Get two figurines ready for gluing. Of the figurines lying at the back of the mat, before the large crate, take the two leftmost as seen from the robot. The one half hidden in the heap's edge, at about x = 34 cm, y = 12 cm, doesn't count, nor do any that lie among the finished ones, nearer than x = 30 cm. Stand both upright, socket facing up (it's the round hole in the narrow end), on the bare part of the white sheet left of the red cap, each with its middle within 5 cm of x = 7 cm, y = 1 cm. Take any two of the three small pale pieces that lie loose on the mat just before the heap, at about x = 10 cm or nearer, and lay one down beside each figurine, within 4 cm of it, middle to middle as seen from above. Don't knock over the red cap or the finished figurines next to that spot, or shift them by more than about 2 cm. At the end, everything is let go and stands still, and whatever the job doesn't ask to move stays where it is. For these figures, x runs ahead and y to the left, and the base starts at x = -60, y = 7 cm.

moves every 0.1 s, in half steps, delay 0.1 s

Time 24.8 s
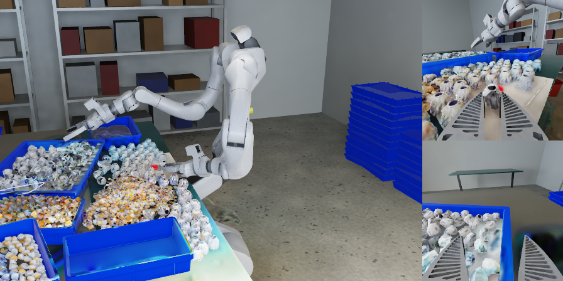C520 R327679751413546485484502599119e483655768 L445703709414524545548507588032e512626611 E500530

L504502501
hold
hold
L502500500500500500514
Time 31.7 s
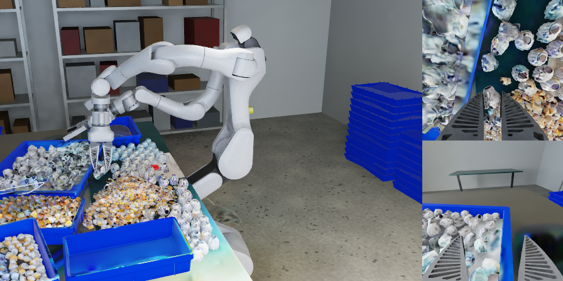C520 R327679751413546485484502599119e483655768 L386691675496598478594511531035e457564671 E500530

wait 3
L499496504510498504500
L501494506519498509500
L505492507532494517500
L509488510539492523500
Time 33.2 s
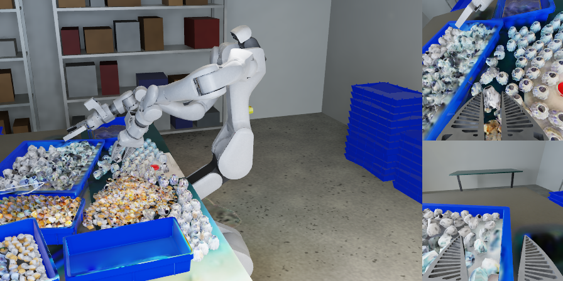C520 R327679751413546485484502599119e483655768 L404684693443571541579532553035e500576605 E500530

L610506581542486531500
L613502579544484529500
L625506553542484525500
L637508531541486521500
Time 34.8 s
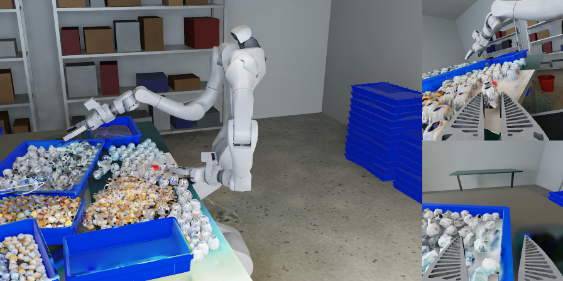C520 R327679751413546485484502599119e483655768 L458702704417513554555524580035e516626610 E500530

Le515498494
L514508498
L508502499
L506500499
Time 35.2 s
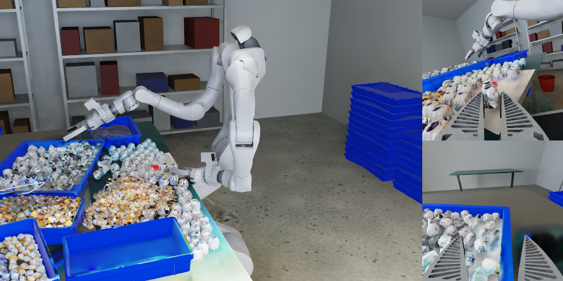C520 R327679751413546485484502599119e483655768 L458702704417512554555524580035e517627610 E500530

hold
hold
hold
hold
hold
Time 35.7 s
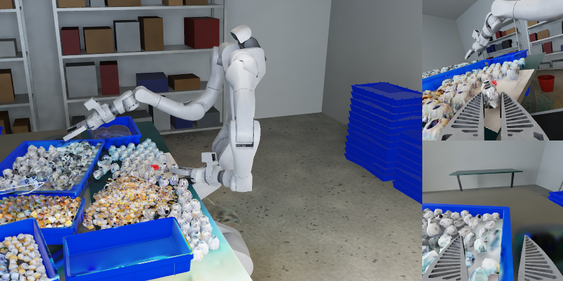C520 R327679751413546485484502599119e483655768 L459702703417513554555523580035e518627610 E500530

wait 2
L498500500498500500519
L498500500498500500519
L500482498498502500511
L503460496e534464475
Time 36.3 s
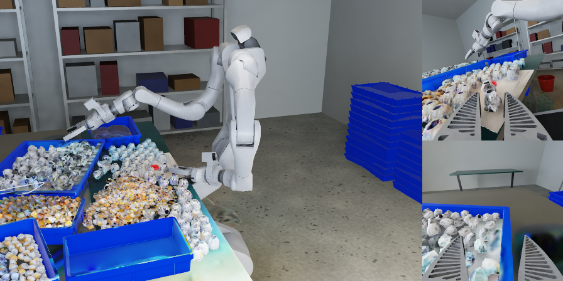C520 R327679751413546485484502599119e483655768 L459700704417513554555523580052e520624608 E500530

L508442491496506501500e544438465
L522442489492512499500
L510462491485528504500
L499486492479542507500
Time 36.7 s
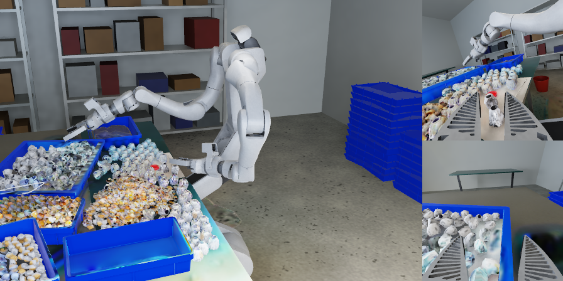C520 R327679751413546485484502599119e483655768 L461690704424515563564527572052e525612603 E500530

L492494489478544509500
L488496486480538509500
L482490487480538511500
L468482487479540515500
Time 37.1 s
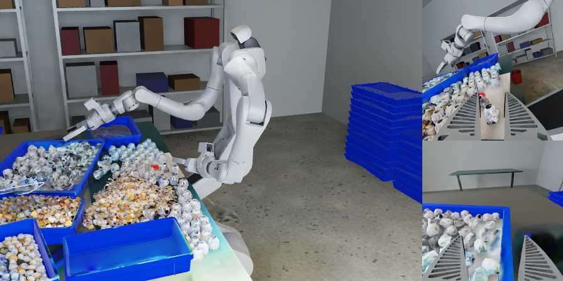C520 R327679751413546485484502599119e483655768 L465692704447523581582537544052e523601600 E500530

L466480486477544517495
L484490489475548514495
L487490490473548516494
L489492490471548516494
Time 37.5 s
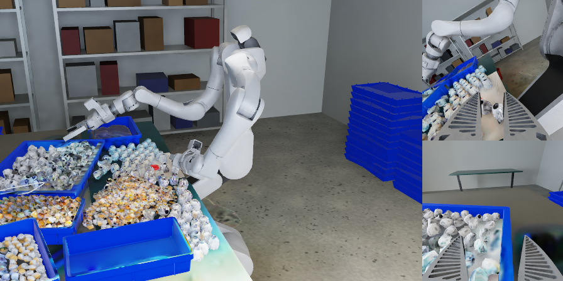C520 R327679751413546485484502599119e483655768 L462690702474534590587550506046e517593600 E500530

L489490490469546517494
L490488488467546519494
L490488486463540518494
L490486484459534518494e496444501
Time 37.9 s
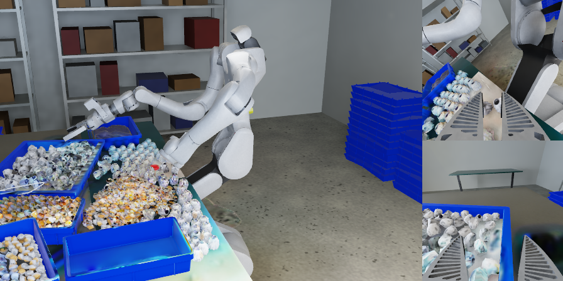C520 R327679751413546485484502599119e483655768 L462689700498554584576555466036e513585600 E500530

L489484478453522517494e523444496
L480478472449514516494
L481482467449506512494
L488490460450502508500
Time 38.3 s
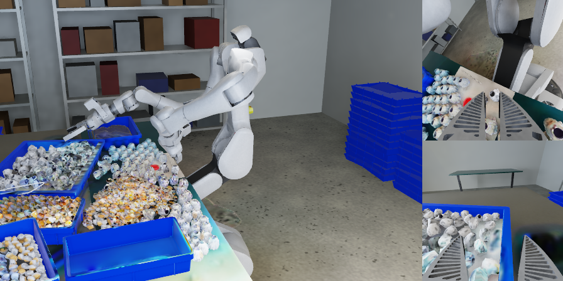C520 R327679751413546485484502599119e483655768 L462687694502580560566544439026e515577600 E500530

L491492442450506508500
L492496428450512508500
L496496412452520510500
L500496401455526515500
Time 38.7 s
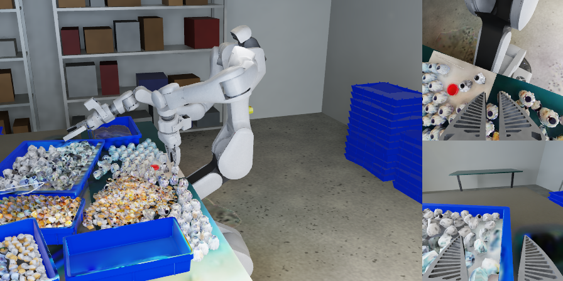C520 R327679751413546485484502599119e483655768 L462687679502596528559522422026e515572600 E500530

L502500413462516510500
L507506430467506505500
L506508450473502502500
L505506468482500501500e476474508
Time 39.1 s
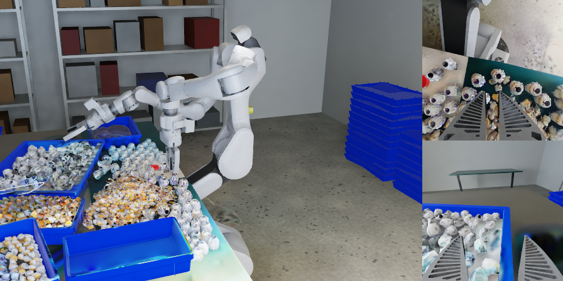C520 R327679751413546485484502599119e483655768 L462688664498600504551504414026e514569601 E500530

L503504482492500501500e485478508
L479488492497500506500
L488496496
hold
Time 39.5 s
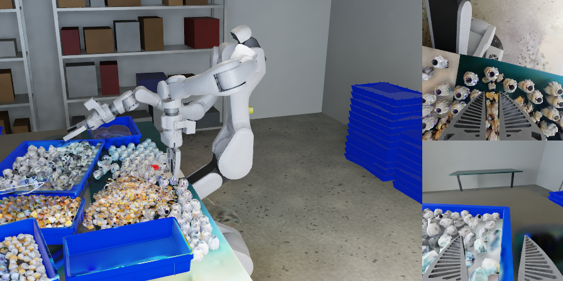C520 R327679751413546485484502599119e483655768 L463688662498600500551501414026e512567602 E500530

hold
hold
L502520498
L504540501
L506550501
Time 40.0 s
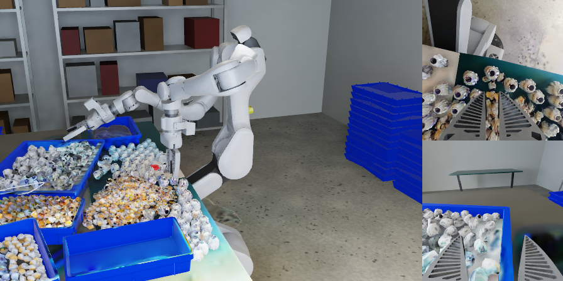C520 R327679751413546485484502599119e483655768 L462692662497600500551502414026e510567602 E500530

L506552499
L506544499e465484515
L506538499e463476518
L483520495
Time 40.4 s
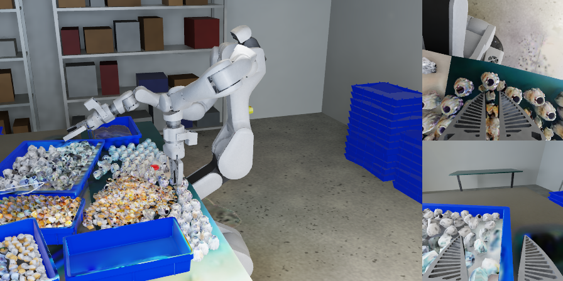C520 R327679751413546485484502599119e483655768 L464701662499600501552501414026e505568604 E500530

L492526497
L500526498
L506520499e473484514
L504512499500500500495e480482513
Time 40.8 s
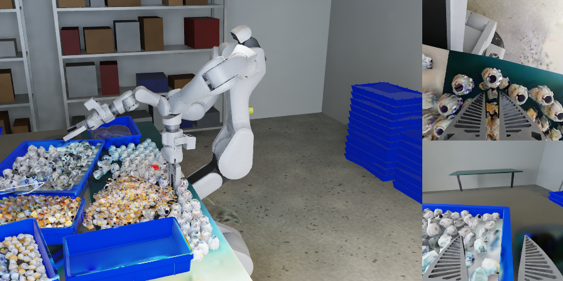C520 R327679751413546485484502599119e483655768 L464707662499600501552501414026e500566606 E500530

L490496498498500502495
L496498499500498500494
L500500500500498500494
L504500501500500500494
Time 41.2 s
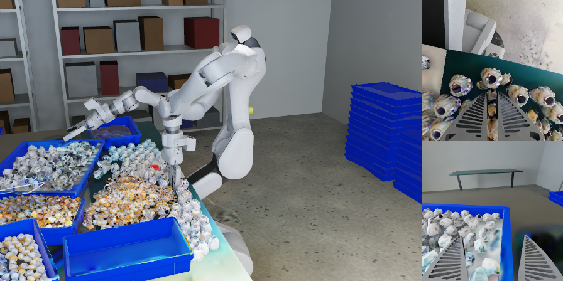C520 R327679751413546485484502599119e483655768 L462706662498600500552501415016e498564607 E500530

L504500501500500500494
L504500503500500500495
L502500500500500500495
L502500500500500500495
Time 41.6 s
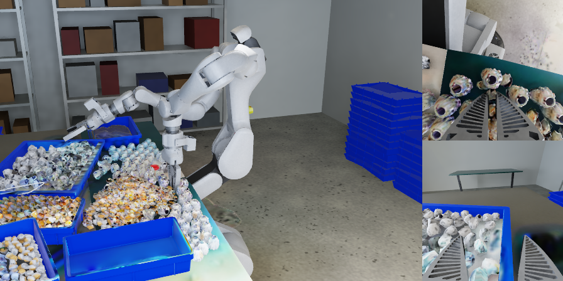C520 R327679751413546485484502599119e483655768 L463706662498600500552501415014e499564607 E500530

L502484500500500500507
L500470500
L500454502
L502444502
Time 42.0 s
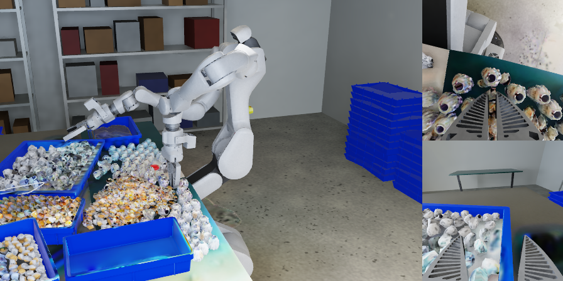C520 R327679751413546485484502599119e483655768 L463701661498600500552501415014e501562606 E500530

L500446502e522458504
L498452502e515454509
L486466500
L494486501
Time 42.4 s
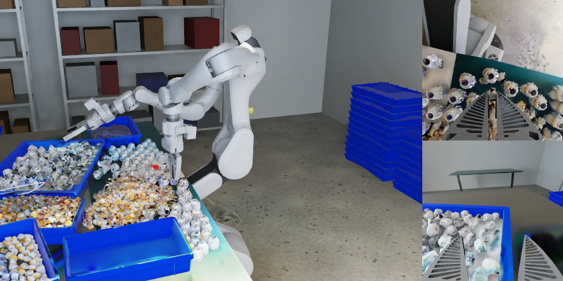C520 R327679751413546485484502599119e483655768 L462692661497600500552501415014e505557606 E500530

L504498503
L506500503
L504500503
L504500503
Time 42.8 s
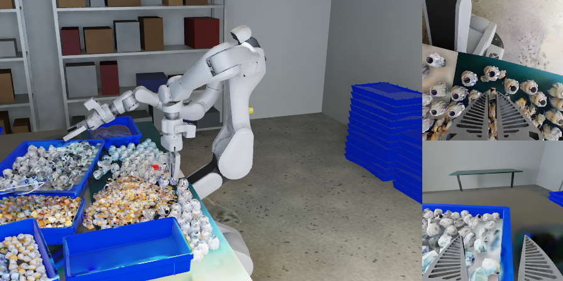C520 R327679751413546485484502599119e483655768 L463692662497600500552501415014e505556607 E500530

hold
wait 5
L497498520500498500500
L491498541500494500500
L488504573500486500500
